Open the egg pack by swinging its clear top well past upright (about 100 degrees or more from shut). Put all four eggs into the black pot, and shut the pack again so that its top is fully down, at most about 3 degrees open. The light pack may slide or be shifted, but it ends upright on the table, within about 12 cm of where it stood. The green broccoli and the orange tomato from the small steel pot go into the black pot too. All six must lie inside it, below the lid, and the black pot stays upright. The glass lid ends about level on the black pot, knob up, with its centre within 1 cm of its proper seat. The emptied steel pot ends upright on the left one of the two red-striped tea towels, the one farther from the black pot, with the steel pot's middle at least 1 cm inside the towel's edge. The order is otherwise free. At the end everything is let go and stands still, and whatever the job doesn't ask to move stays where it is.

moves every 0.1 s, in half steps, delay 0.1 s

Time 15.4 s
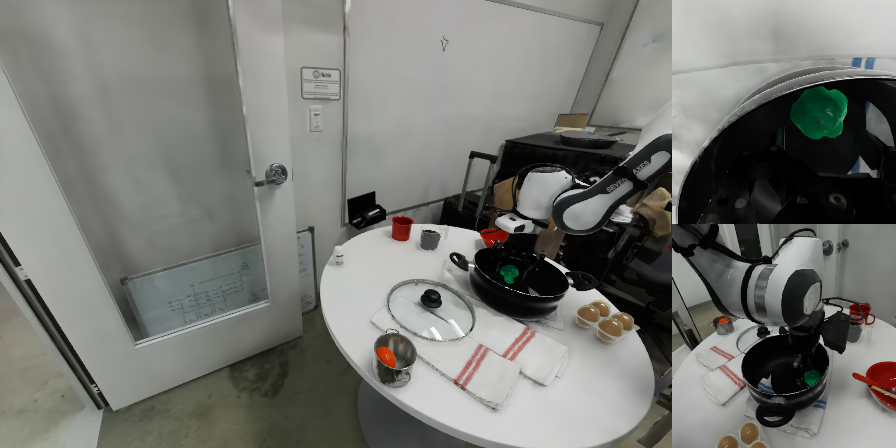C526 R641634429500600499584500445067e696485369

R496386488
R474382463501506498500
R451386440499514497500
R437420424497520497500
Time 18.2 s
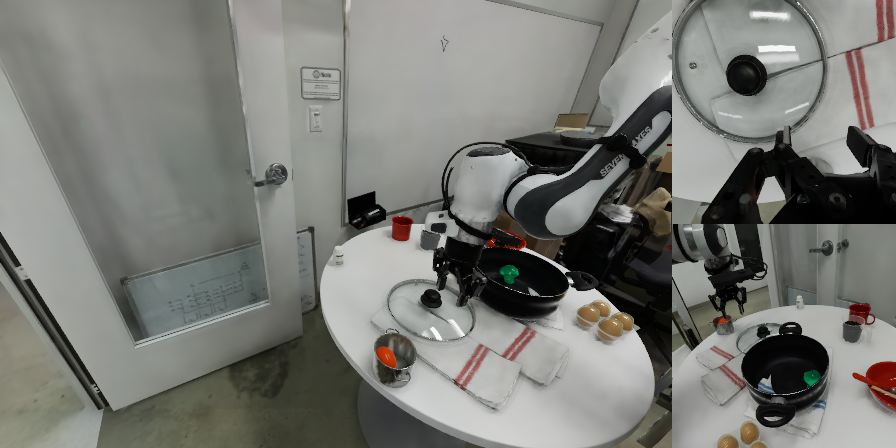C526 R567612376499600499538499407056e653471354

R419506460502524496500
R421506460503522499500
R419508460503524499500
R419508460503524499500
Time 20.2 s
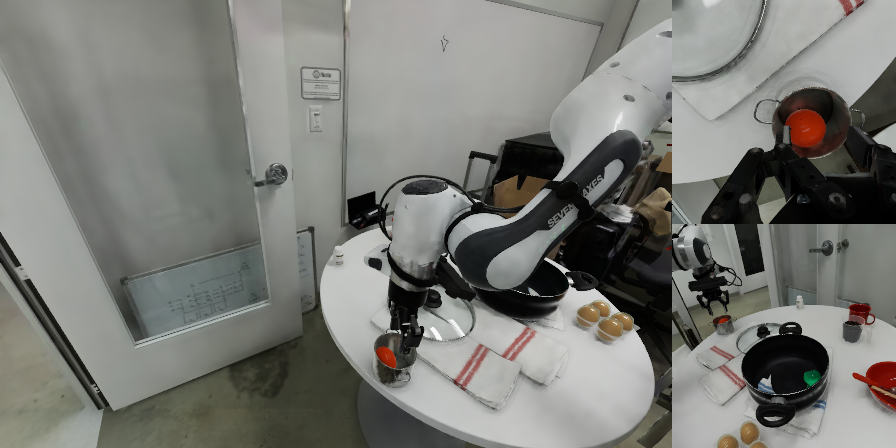C526 R535622354500600499511499401056e631488341

R491508505
R491504505
R492502503
R494500500
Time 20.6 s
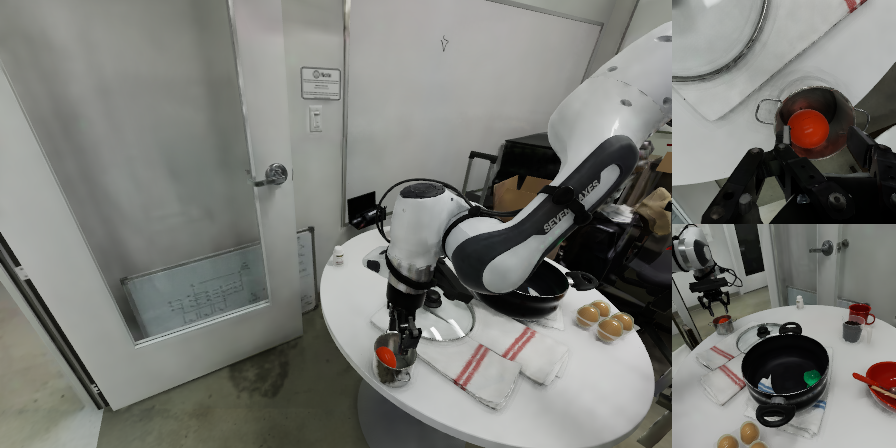C526 R534622355500600500510500401056e630489340

hold
hold
hold
hold
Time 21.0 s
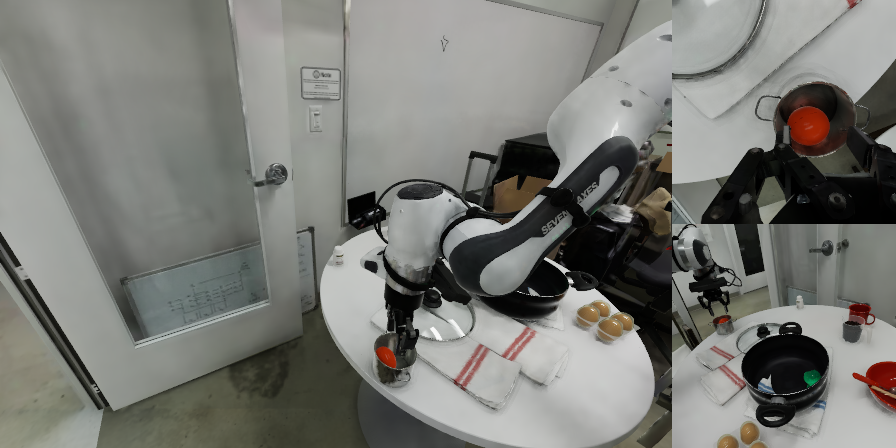C526 R534623355500600500509500400056e629489339

hold
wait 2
R499516497497506501500
R497530497497512501500
R495546496500514500500
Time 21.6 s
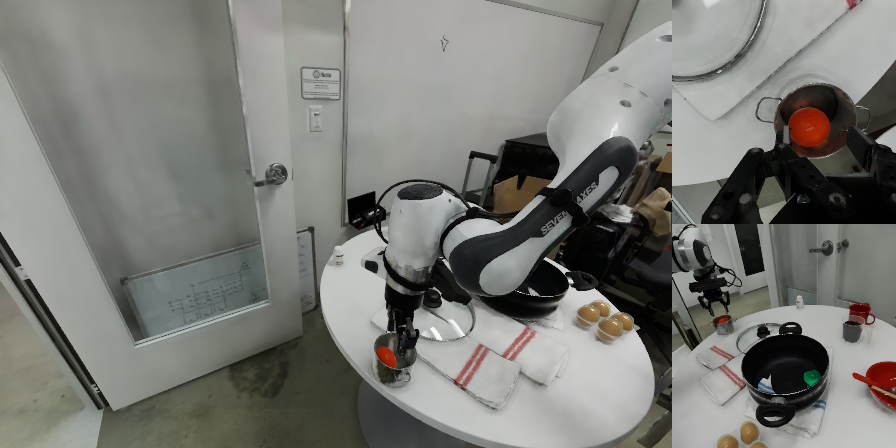C526 R534624355501600500506499400056e628491339

R493556497500512500500
R488544497501508503500
R486542498
R486536503
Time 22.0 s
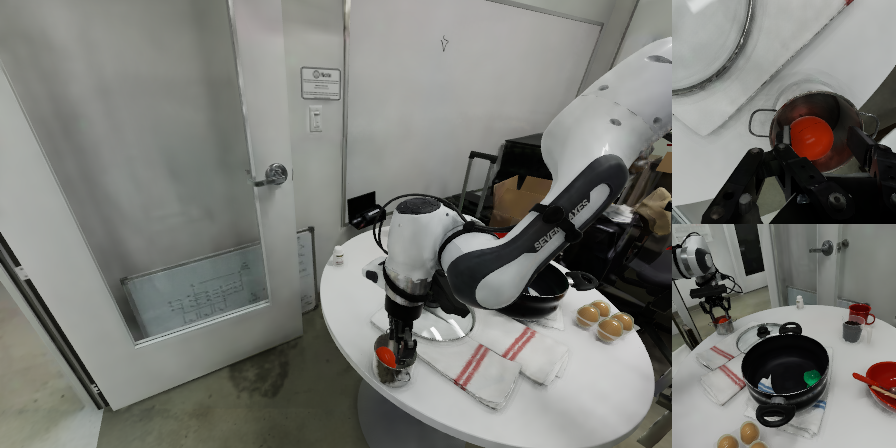C526 R534630354501600499502499400056e628495339

R488534504
R488526504
R488524502
R486522503
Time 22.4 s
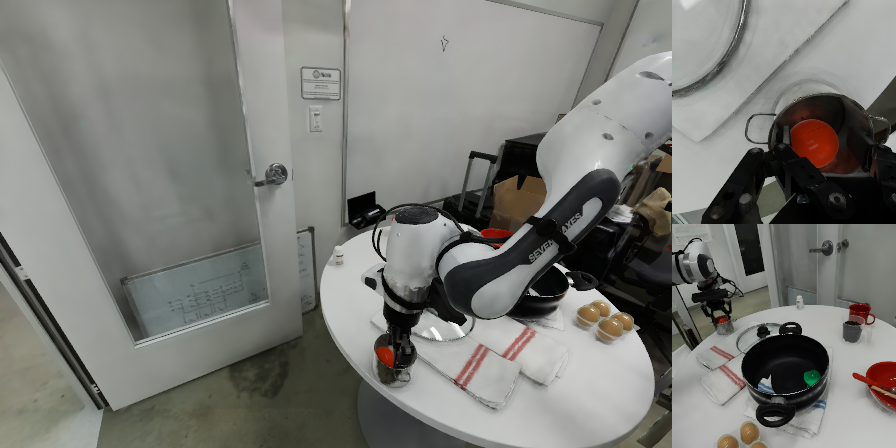C526 R534634354501600499501499400056e627499338

R486522503
R487522501
R488522502
R488522502
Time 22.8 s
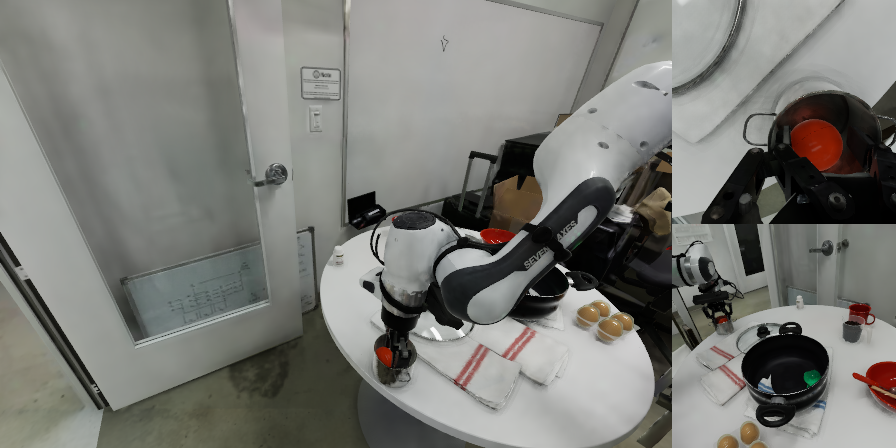C526 R533636354500600499501499400056e626501337

R488516502
R490512502
R496512500
R497512501
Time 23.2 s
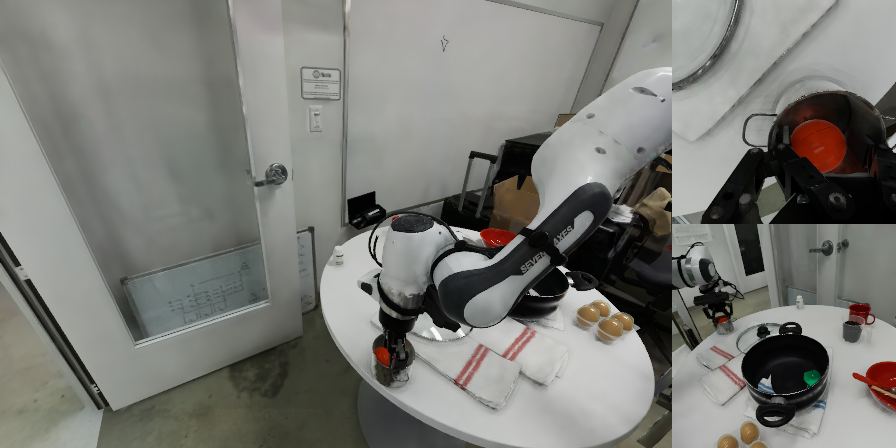C526 R532637354500600500501500400056e626503337

R500512500
R500512500
R500512500
R503512499
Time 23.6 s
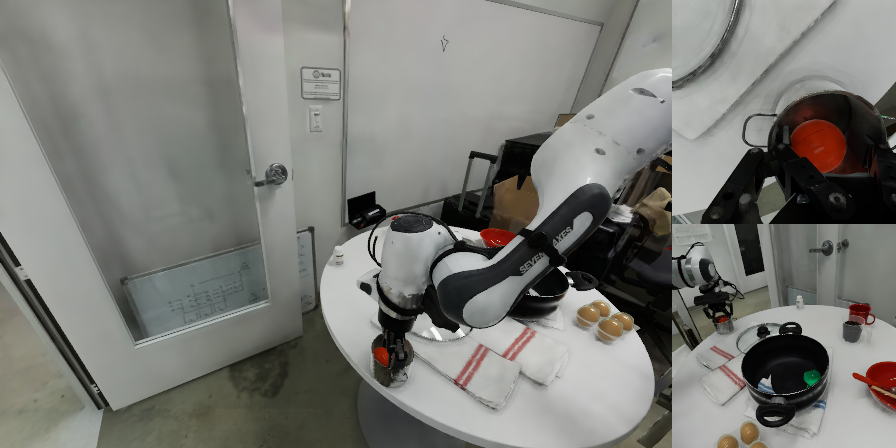C526 R531637354499600500501500400056e626503337

R504510500499498497489
R505510498499498497489
R507510499499498497489
R507510499
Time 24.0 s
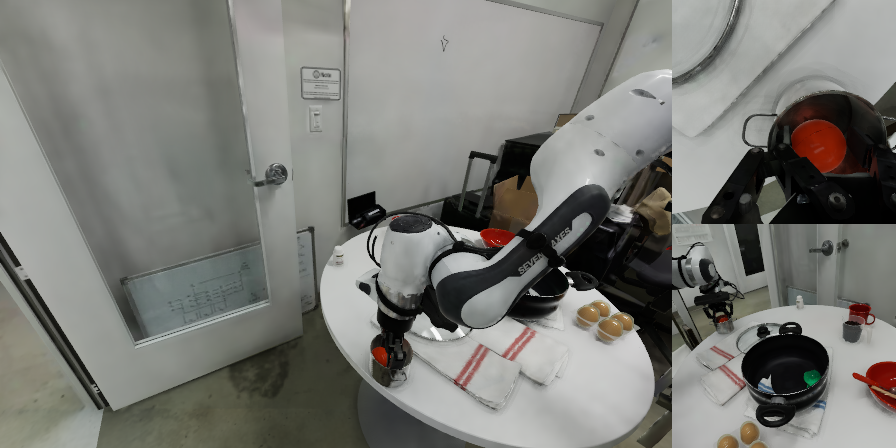C526 R531637355499600500501500400055e626503337

R507510499
R507510499
R507510499
R508510497
R510510498
R510510498
R510510498
R510510498
R510510498
R510510498
R510510498
R510510498
R510510498
R514500497
R520490498
R525476497
R528464496
R528446496
R527428498
R522414499
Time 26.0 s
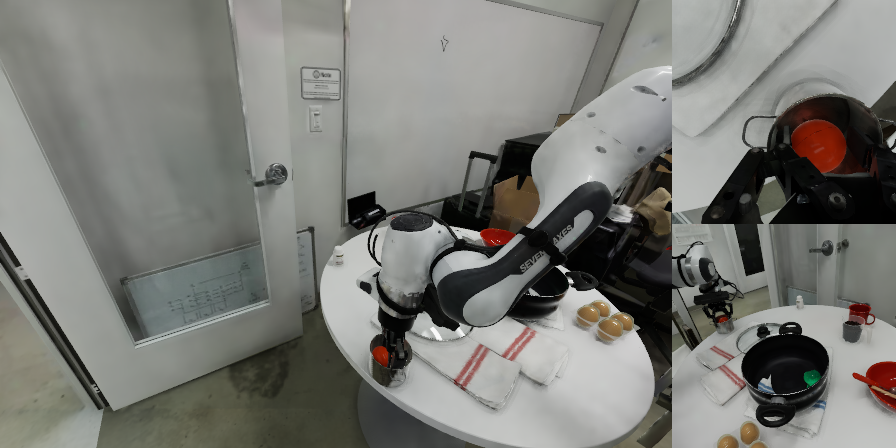C526 R531635355499600500502500400055e626500337

R524406495
R530396495
R536388496
R567388515498510495490
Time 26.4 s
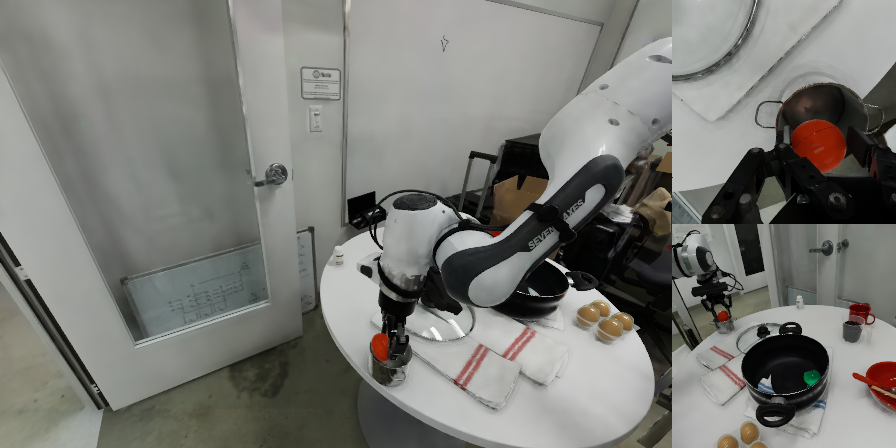C526 R531624357498600501502501400055e628492339

R595392533498518495490
R614416544496522494490
R620438544495522496490
R613456536497520497490
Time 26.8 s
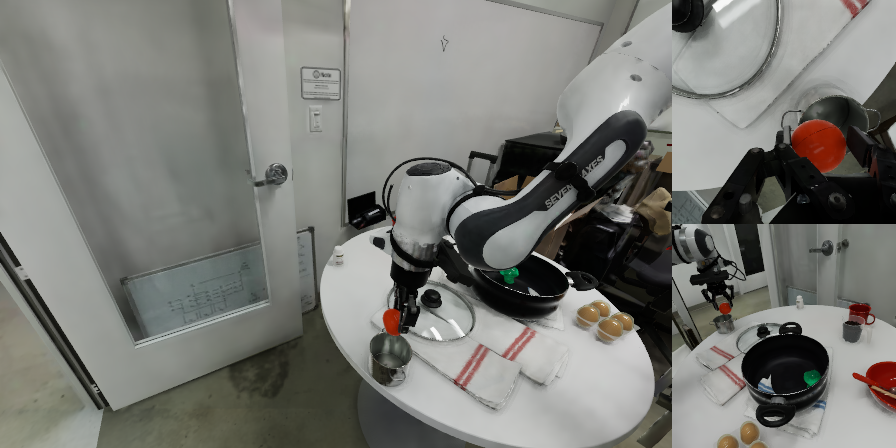C526 R541614366500600501493501400055e634481342

R604464531498518499490
R599468528498518499490
R593468531500518500490
R596466536500520500490
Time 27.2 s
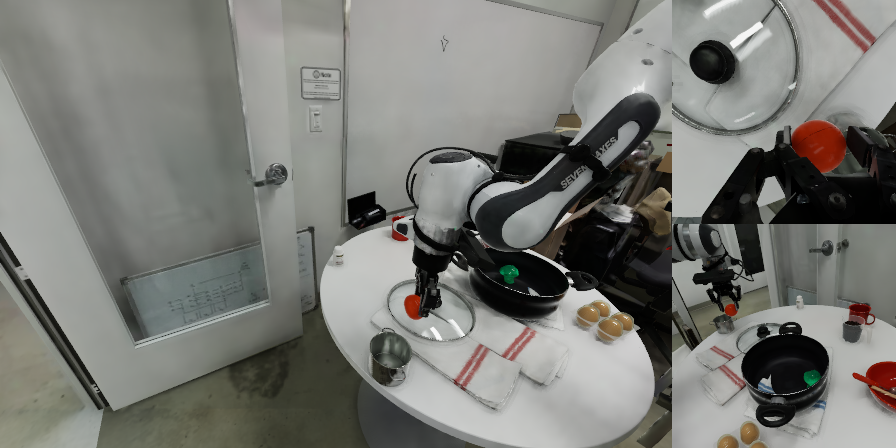C526 R555613374501600500483500401055e642474347

R595464538500520500490
R593464537500520500490
R592464539502520501490
R595466538501520503490
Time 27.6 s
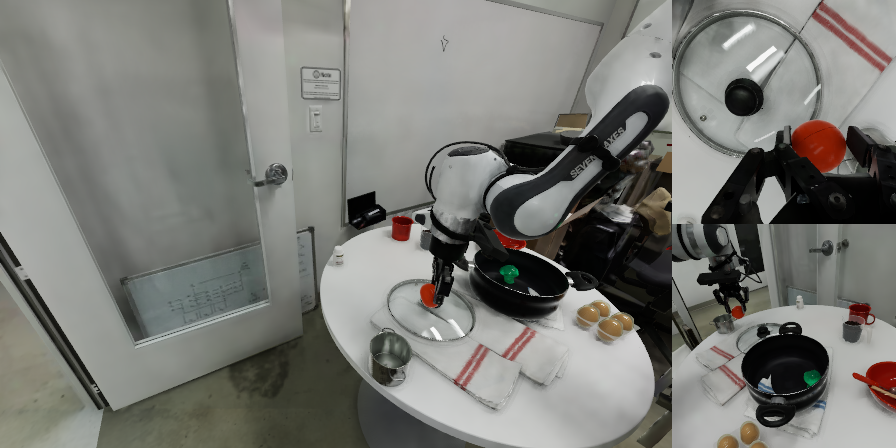C526 R565612382501600500475500403055e647471350

R592466534501518503490
R592466534500518500490
R592466534500520500490
R587466535500518500490
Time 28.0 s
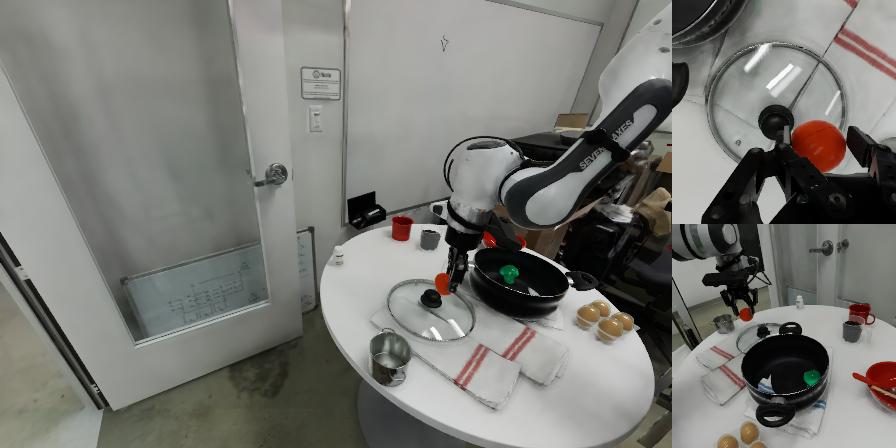C526 R577611391501600500465500406055e654467352

R587468535500518500490
R589468535500518500490
R586470534501518503490
R587470535501518503490
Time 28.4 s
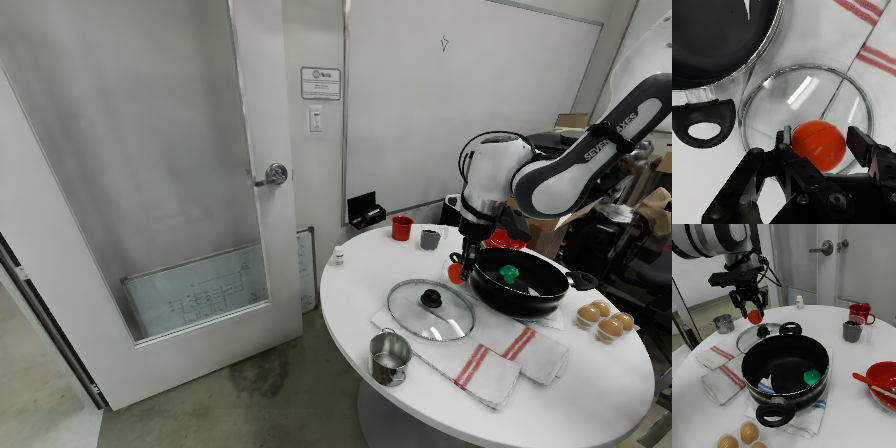C526 R588609400501600500456500410055e660465354

R588470533499518502490
R586468532500516500490
R584468533500516500490
R584468533500514500490
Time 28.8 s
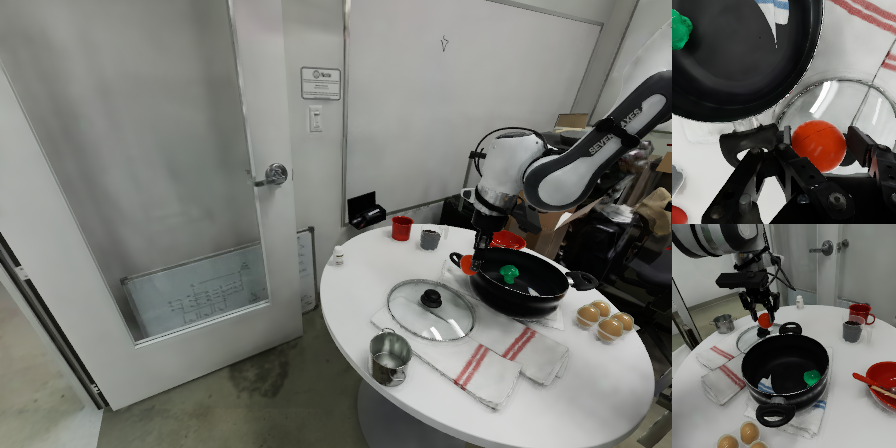C526 R602608409501600500446500416055e666463356

R582470532499514502490
R584472533499514502490
R586472534499514502490
R582472532500514500490
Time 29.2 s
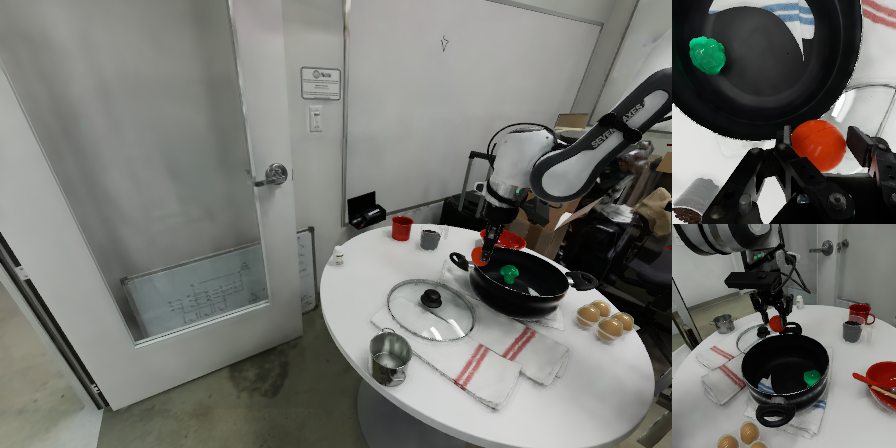C526 R612607417500600499439500421055e671462358

R578488531500514500490
R576502532500516500490
R567512530501514503490
R547538522501510503490
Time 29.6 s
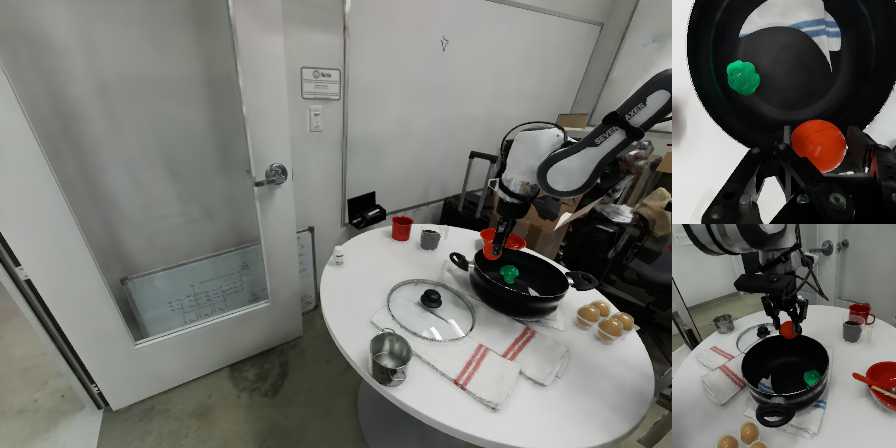C526 R624608424501600500432501427055e675463359

R527564513
R511578505
R500588500
R495584502
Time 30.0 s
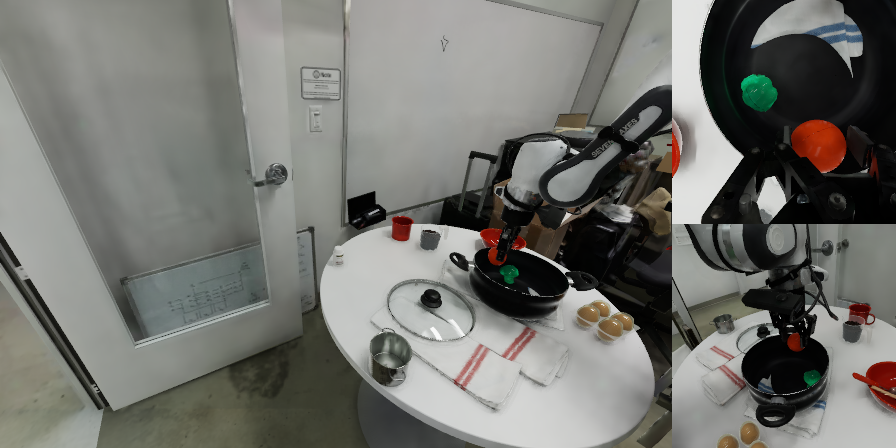C526 R629618425501600499429500430055e676469362

R492574503
R491560505502494501490
R493540506502494501490
R495530507504494502490
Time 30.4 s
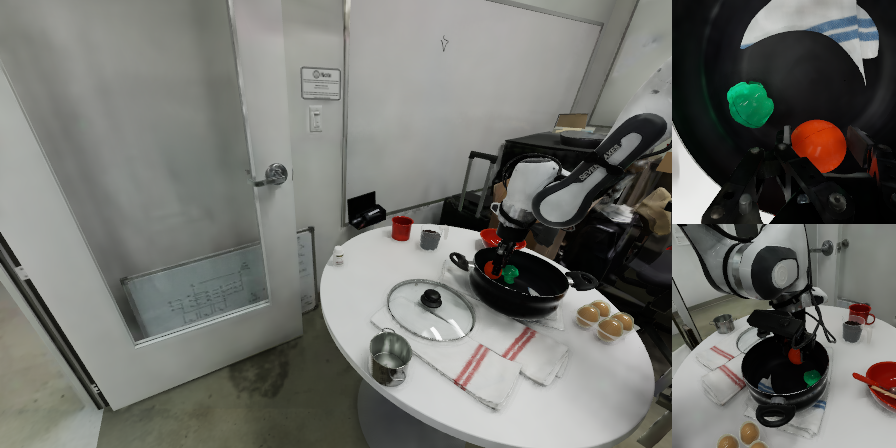C526 R628629425500600498429499430055e674477365

R498522506504494500490
R498520504
R497518501
R496516500
